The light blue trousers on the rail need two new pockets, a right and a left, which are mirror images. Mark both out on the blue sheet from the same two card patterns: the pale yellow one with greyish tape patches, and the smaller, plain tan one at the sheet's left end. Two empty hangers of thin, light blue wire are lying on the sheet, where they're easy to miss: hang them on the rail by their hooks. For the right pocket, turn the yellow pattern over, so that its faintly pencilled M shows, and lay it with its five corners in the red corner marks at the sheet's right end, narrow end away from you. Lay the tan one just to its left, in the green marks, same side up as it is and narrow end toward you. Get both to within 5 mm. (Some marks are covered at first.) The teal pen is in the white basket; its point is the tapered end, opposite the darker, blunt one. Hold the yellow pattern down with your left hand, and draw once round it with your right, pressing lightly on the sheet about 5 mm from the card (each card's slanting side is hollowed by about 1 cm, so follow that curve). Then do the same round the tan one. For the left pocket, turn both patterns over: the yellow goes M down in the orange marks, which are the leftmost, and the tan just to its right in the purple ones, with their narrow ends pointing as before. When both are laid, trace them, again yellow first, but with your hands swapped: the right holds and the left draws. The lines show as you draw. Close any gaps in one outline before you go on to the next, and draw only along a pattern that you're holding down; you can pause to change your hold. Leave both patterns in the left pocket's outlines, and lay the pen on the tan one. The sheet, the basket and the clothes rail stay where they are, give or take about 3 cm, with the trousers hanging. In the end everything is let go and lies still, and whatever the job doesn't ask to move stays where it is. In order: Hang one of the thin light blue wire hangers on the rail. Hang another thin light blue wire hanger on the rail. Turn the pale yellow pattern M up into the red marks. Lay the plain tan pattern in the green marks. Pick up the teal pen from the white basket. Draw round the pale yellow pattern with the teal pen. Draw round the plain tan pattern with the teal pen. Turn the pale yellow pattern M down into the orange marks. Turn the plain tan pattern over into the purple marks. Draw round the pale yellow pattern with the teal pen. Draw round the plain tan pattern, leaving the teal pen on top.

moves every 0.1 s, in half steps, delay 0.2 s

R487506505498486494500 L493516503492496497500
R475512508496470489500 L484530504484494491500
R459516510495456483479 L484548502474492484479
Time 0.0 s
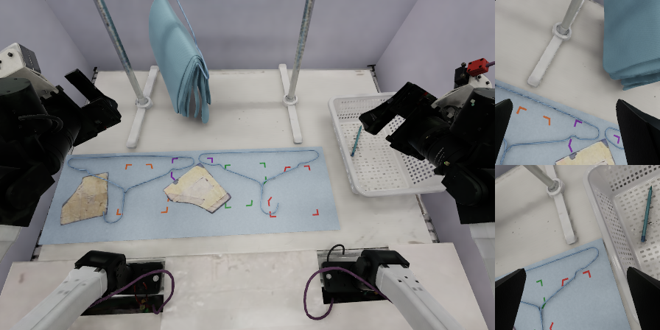C564 R579605323500546589590538481091 L426601325476536590590474534091

R447518512496446478479 L484554498469492480479
R446514511499440477460 L488548498470492479460
R451512511501438476460 L488534498474492478460
R454510509504436477466 L484522498481490480465
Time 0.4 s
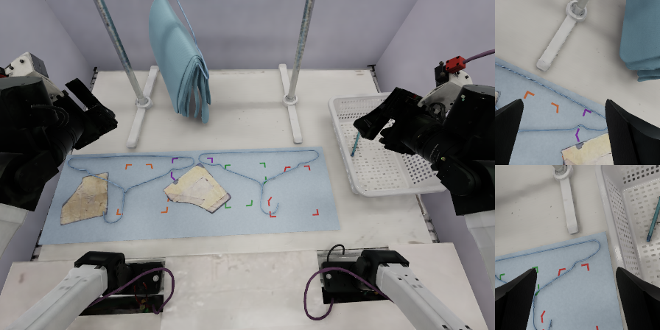C564 R574609324488550586595532495068 L423611326474550582587475543068

R457508511506436476486 L483520500481488480486
R457508511506434478500 L483524500479488480500
R461506509509436479500 L483526500479490480500
R463506510509436479500 L483524500479490480500
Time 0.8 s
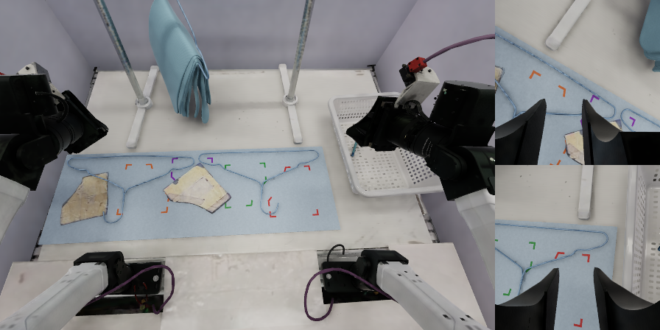C564 R568613325471554579595525518030 L420618325474562574582474551030

R465504510510436481500 L482526498479490480500
R467508509510434481500 L482524498477490481500
R466512507510434483500 L482524498477488481500
R465518503509434486500 L481524497477488481500
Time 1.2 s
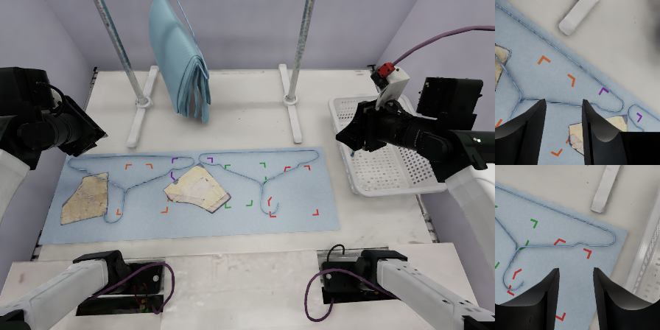C564 R563619327453559566587516547030 L416626325476575561576475560030

R465520503509434486500 L481526497479488480500
R462522502510432487500 L481526495479488480500
R461522500511432489500 L481528495479488478500
R457526495510434492500 L483526494477490479500
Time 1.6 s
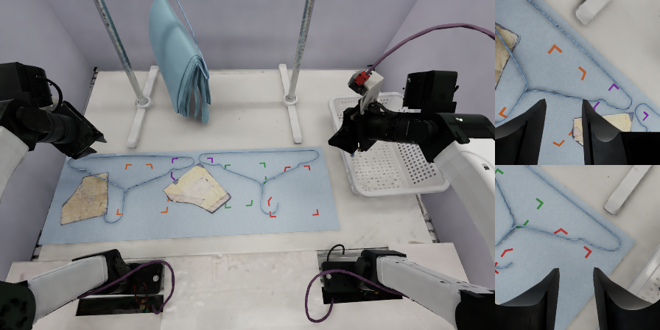C564 R559626328442564551571510569030 L412633324479585549569478569030

R455526494509434494500 L483526494477490479500
R454528492509434494500 L484528491477488479500
R455530494509434494500 L483530490477488479500
R456532492509434496500 L483530490477488479500
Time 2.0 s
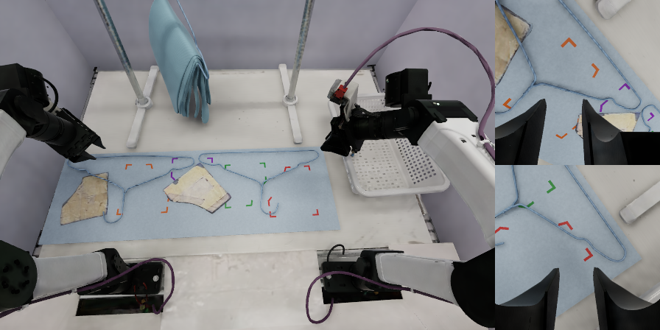C564 R555633328434567533550506587030 L409640323485592536563481576030

R457532489507436497500 L483530490476486477500
R459534488508436499500 L482528488476486477500
R459534488506436500500 L482530488476486477500
R460536486506436500500 L483530485476486477500
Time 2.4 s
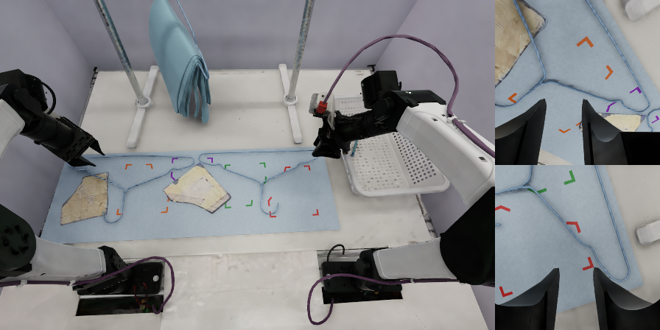C564 R550641327431571514523503597030 L405647321492597522556486582030

R460538486504436500500 L485530484476486477500
R463538482504436500500 L486530482476486477500
R467538483504438499500 L486530482475486475500
R471540481502438499500 L486530480475486475500
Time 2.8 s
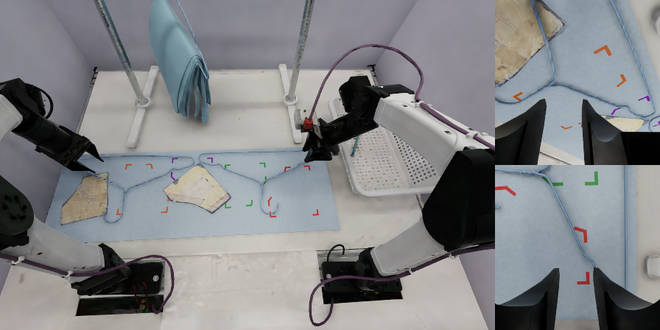C564 R546650326432573496494501600030 L401654319500600509548492587030

R474542478501438497500 L487530479475486475500
R479544480497454499500 L491532482481490480500
R484542482496468500500 L493530488487492484500
R490532487494482500500 L498524494491496488500
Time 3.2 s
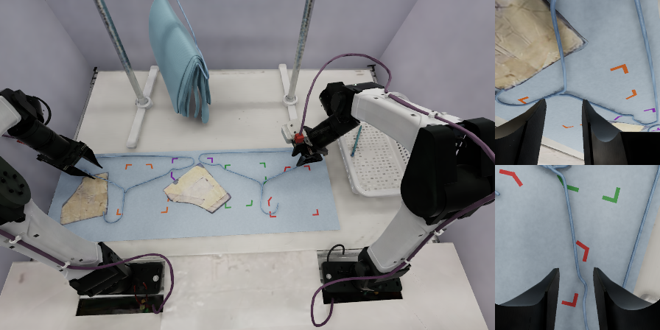C564 R541658326436574479466498594030 L398662317510600498541498591030

R494526491494490500500 L500520500495496493500
R495524493494494500500 L501518502
R495522493496496500500 L500516504
R496520491496496500500 L502518499
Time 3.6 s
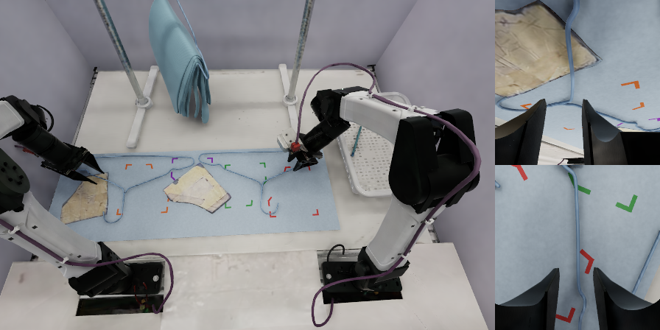C564 R540664325439574472458499591030 L397667315514599494539500592030

R497522486494496500500 L505522496
R497524482492496501500 L507524491495500493500
R499528481491498499500 L507522491495500493500
R499522481491498499500 L509516490496500495500
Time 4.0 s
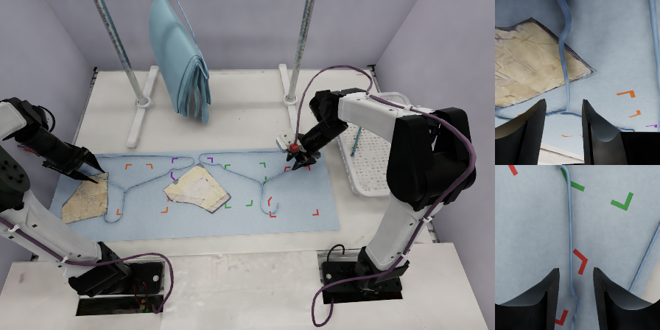C564 R539666326439574473457497590030 L396669317513599495539499592030

R497514482491498499500 L509510490498498494500
R497508482489498500500 L509504490498498494500
R498508479489498500500 L508502493498498494500
R498506479489498500500 L508498493496500495500
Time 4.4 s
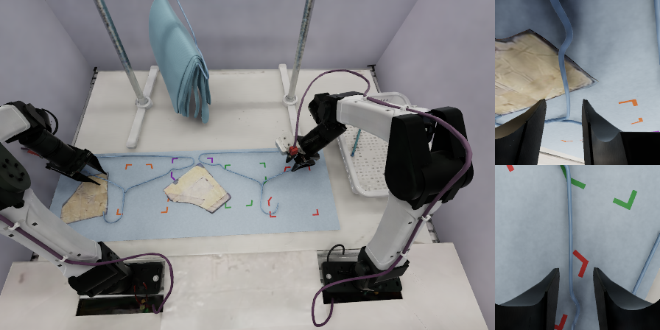C564 R539668326439574474457497590030 L396671316513599495539499592030

R498504479489498500500 L507498491496500495500
R498504479489498500500 L507498491496500495500
R499502481491498499500 L507498491496500495500
R499500487494500500500 L507498491496500495500
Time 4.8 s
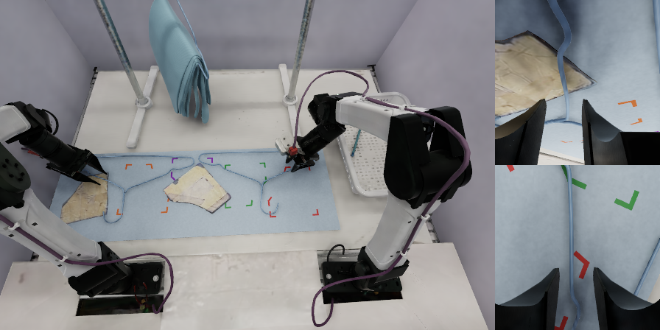C564 R539669326439574473457498590030 L396672317513599495539499592030

R499496492 L506500493
R499498496 L504500494
hold
hold
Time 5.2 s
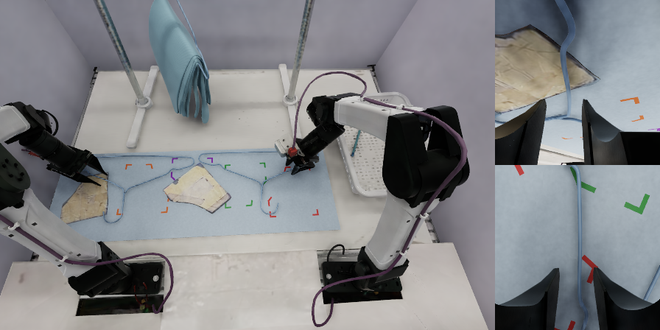C564 R539670324440574470456501590030 L397671316515599494538500592030

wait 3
R498496501
hold
hold
R499496503
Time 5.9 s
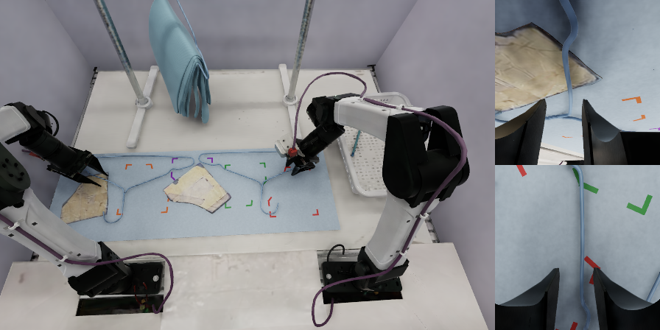C564 R539670323440574469456502590030 L397671315516599494538500592030

R500496504
R499498503
R501498504
R501498504
R501498502
R496502506502504499500 L498506505500494500500
R493506509503508501500 L497512508500490500500
R493508509503508501500 L497512510500488500500
R494510507500508500493 L497518510500490500493
R494510507502506499493 L498518512501490502493
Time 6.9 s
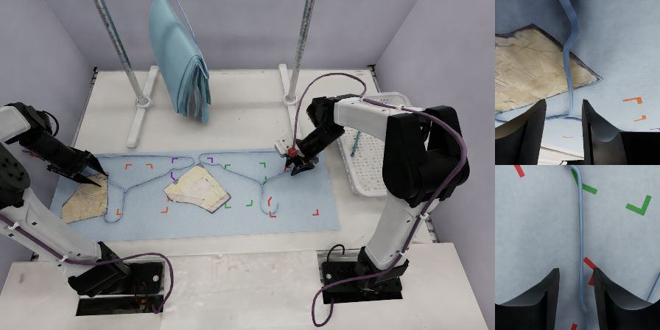C564 R539670324439573470457501590030 L397672315516598493538500593030

R494514507502504499489 L497522510503492501488
R495518504500502500493 L499524509503492501493
R495514504500502500495 L500520506501494502495
R497512503 L500514506500494500500
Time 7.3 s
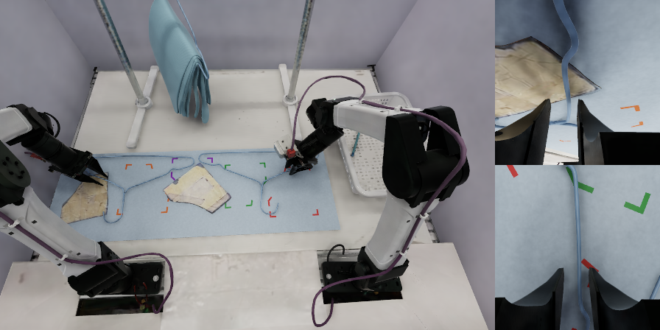C564 R539672324438573472459501591020 L397674316516598494536500593020

R498512501 L500510506501494502500
R497512499 L500510506501494502500
R499512498 L500508506501494502500
R499512498 L500508504500494500500
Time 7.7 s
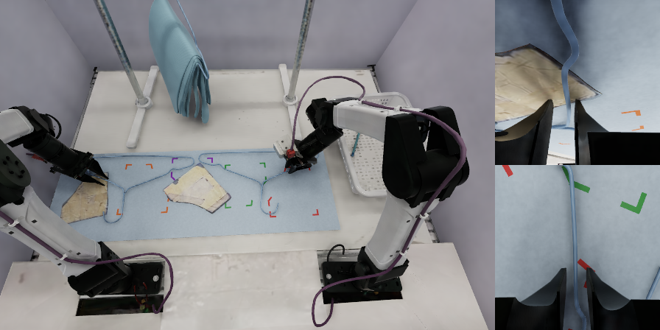C564 R538672325438573473459499591017 L397675316516598494536500593017

R499510498 L500508504
R499510498 L500508504
R499506498 L500508504
L500508504
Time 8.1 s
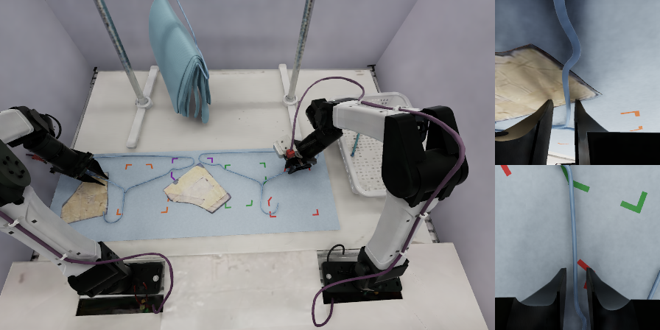C564 R538673325438573473460500592017 L397675316516598494535500594017

L500508504
L500508504
R499502498500500500483 L500508504502500499483
R499502498500500500483 L499508503503500501483
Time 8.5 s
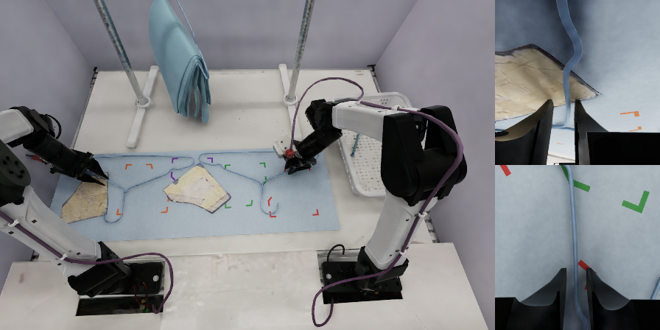C564 R538673325438573473460501592017 L397675316517598493534501594017

R499502498500500500490 L498508501501500502489
L497508497
L497506497
L497506497
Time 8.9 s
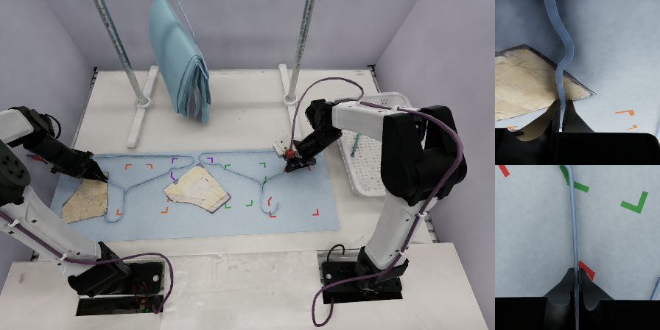C564 R538673325438573473460500592003 L397675317518598495533499594004

R501478497 L496482495
R501454497 L496460495
R500428496499502498497 L497436499501504504497
R499402492499504496497 L497414503505506507497
R499370481496518491497 L494392511516518513497
R500348474496532484497 L493376520527530519497
R501340463497542482497 L495370526534540525497
R502346456498546479497 L501374530537546528497
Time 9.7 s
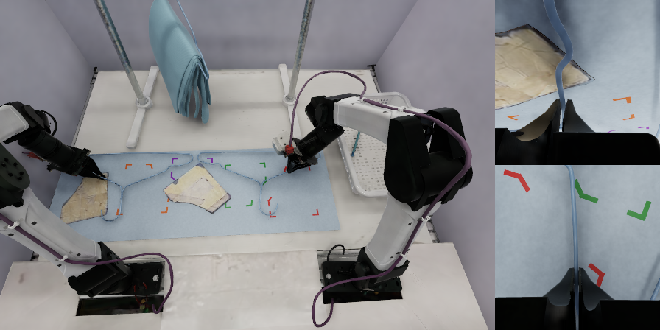C564 R537665321438573471463506593003 L397669317517599497534497594004

R503360454500548483497 L505378528538548530497
R507372452500548485497 L506382526540548531497
R508384454502548488497 L503380525541548533497
R510394455503548492497 L505380524542546535497
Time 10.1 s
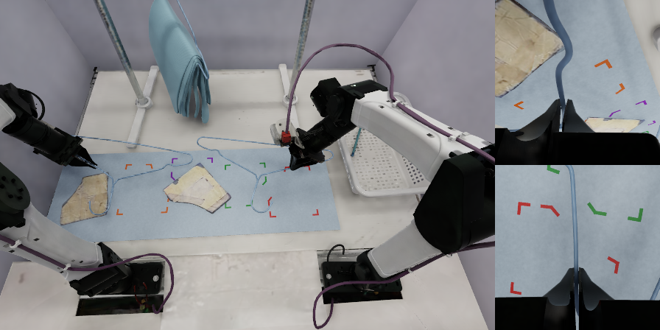C564 R535645314439577481482510598003 L397655321507599511549487586004

R510406460503548497497 L506382526544546534497
R508416465504550499497 L507382528544546536497
R506428472503550503497 L507382529545546538497
R503436480504548505497 L509382529545546538497
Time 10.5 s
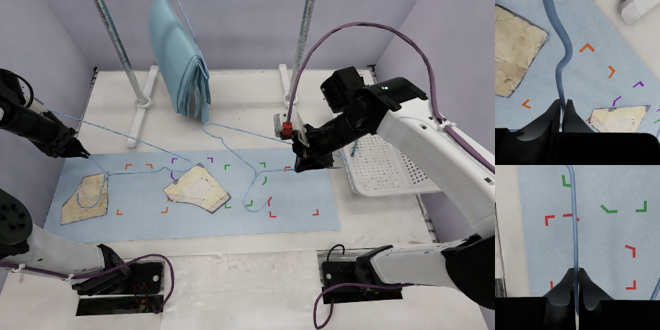C564 R535631307438578493502511599003 L399642323498596527566481573004

R499442496508548510497 L512380530548546539497
R493444509511548513497 L514380529548546539497
R487450522513546516497 L515378528550546540497
R483452533514546518497 L520378529550546540497
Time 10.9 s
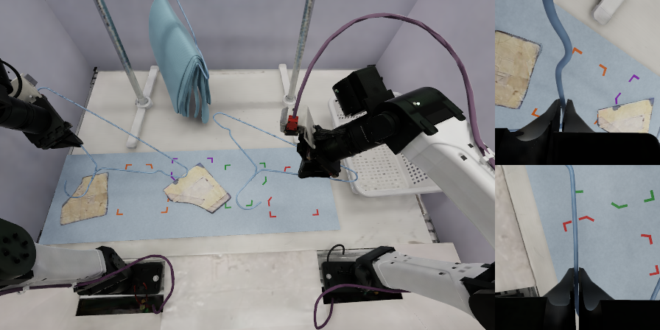C564 R535623301436577503521514597003 L401630326492590544580480556004

R479454545515546522497 L522380528550546540497
R476454555516544524497 L526382526549546541497
R473454562518544525497 L527386526549546541497
R471454567519542527497 L529390525547546542497
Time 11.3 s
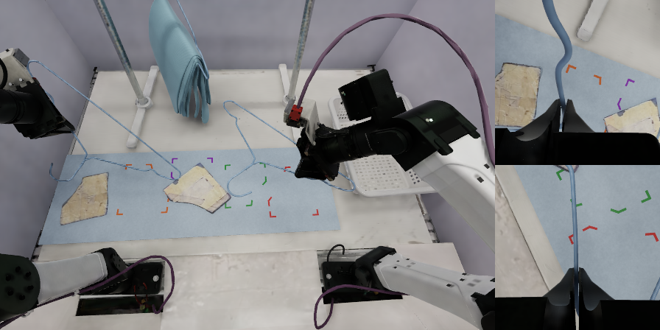C564 R532621301433573513538518591003 L403618328488578561591484538004

R479456560521532522497 L523412519539536532497
R479454560521530522497 L522418517536534531497
R480452559523526521497 L521426515533530530497
R480456559523526521497 L525426514533530530497
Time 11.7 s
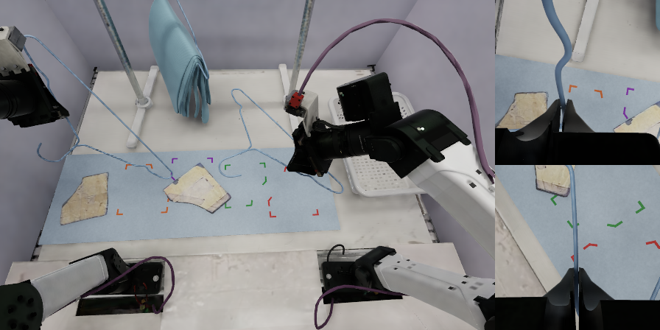C564 R529621305431569522550523584003 L406608330489567574597492522004

R486456551522522517497 L522430513529526525497
R487456548523520515497 L520430512530524522497
R489454547523518515497 L517434510528522521497
R490458545523516515497 L519436510528522521497
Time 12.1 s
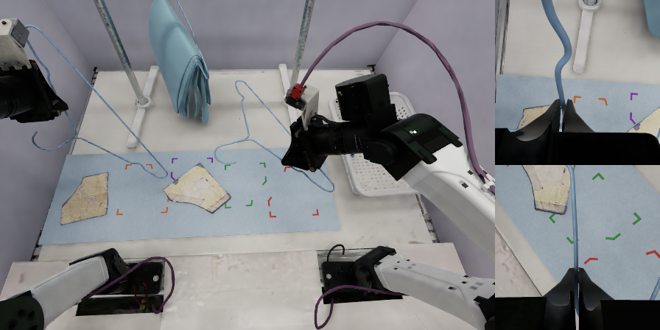C564 R526621309429564529556527578003 L408603331491559580599500511004

R492460544520516513497 L522436506528520521497
R492460544520516513497 L522436506528520521497
R491458547522516513497 L521438505526520522497
R492462544522516511497 L517440506525518520497
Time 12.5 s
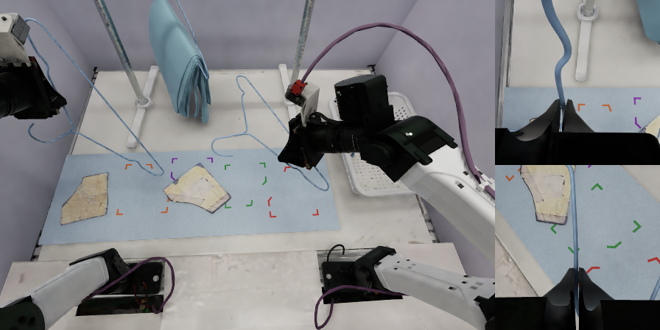C564 R524620311428561532558529576003 L410600332493554584600504505004

R497464540521512509497 L515446505522514517497
R499464535522510506497 L512452504520512513497
R501464534521510505497 L512456502517510510497
R502466532521508505497 L511456500517510510497
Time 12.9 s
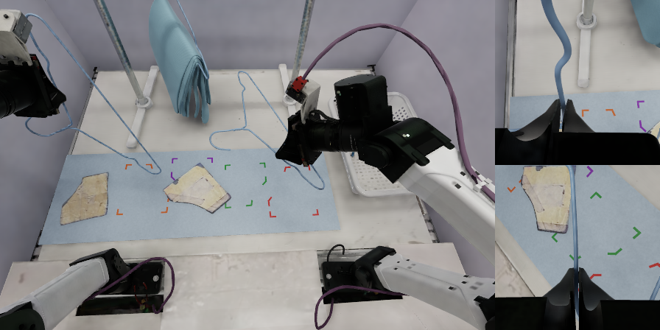C564 R523619313427559535560531574003 L411598333494551586600509501004

R502466532521508505497 L511456500517510510497
R500466528519506505497 L511456500517508510497
R502472521517506504497 L509460501516508509497
R501476514512504504497 L507470502511506506497
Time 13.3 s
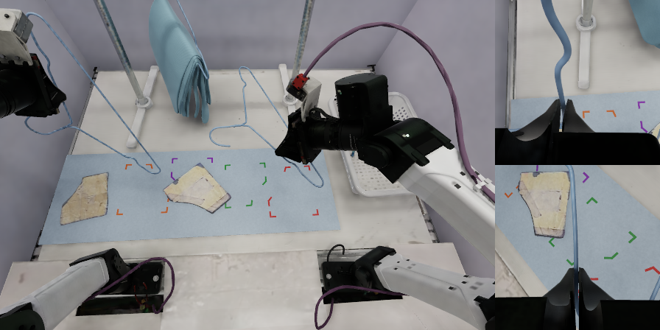C564 R523618315427557538561529574003 L411597333495549587599510500004

R502482506507502502497 L503486503505502502497
R501488502 L500498504
R499494498
R499496498
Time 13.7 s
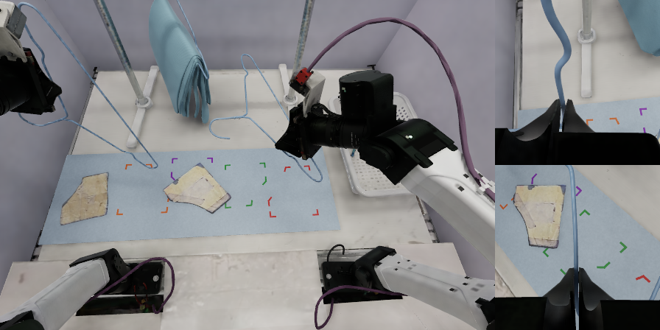C564 R523616317427554543562525574003 L412592333496543590599514497004

R499496498
R501496497
R499496498
R499496498
R499496498 L497496499
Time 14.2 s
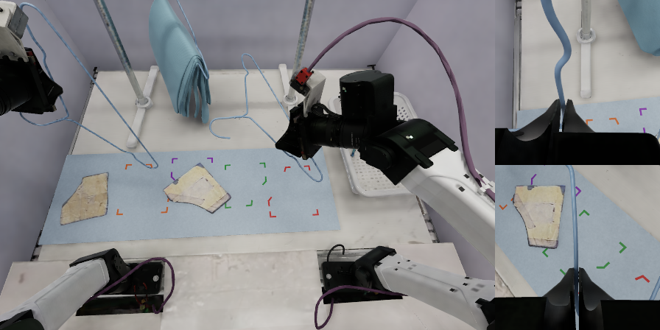C564 R523616317428554543562525574003 L412592333497544590599514497004

L499496498
L499496498
L497496499
L497496499
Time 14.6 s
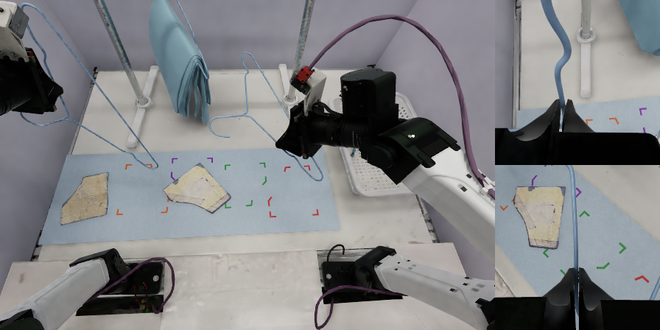C564 R523615317428554543562525574003 L412593333497544590599513497004

hold
hold
hold
hold
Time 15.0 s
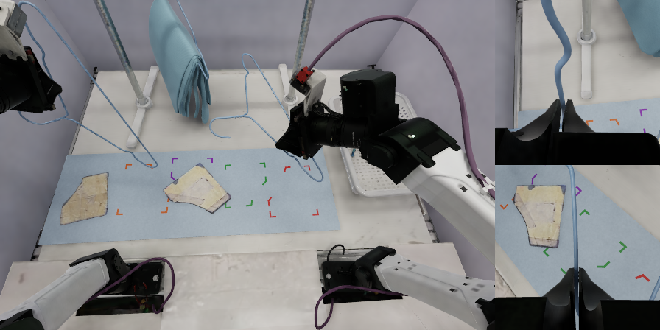C564 R523615317428554543563525574003 L412592333496543590599514497004

R490500513499506509497 L511486500508510510497
R482500524498514516497 L522468502517520521497
R472498533497520525497 L534456504525528531497
R467502537496522527497 L543446505533536539497
R466512533492524529497 L545454506534538542497
R464512529490524530497 L546464508533538545497
